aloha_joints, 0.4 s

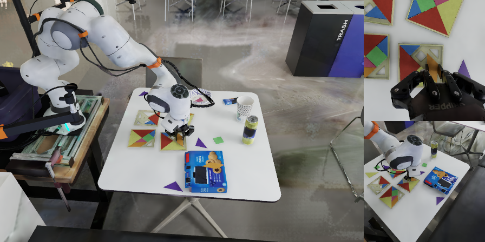R joints -31 33 20 -118 6 144 65, 564 -68 27, -3 25 -97, 99 11 -1, 29. Camera 650 -979 920, -6 76 -65, 100 8 0
[-0.537, 0.570, 0.346, -2.062, 0.099, 2.519, 1.135, 0.33]

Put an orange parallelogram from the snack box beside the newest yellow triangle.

[-0.525, 0.576, 0.338, -2.042, 0.104, 2.510, 1.134, 0.29]
